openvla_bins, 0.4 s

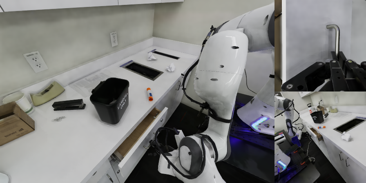R 83 286 613, -43 0 90, 48 85 23, 9. Camera 487, 0 -76 -65

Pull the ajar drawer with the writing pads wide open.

158 144 109 128 128 128 0
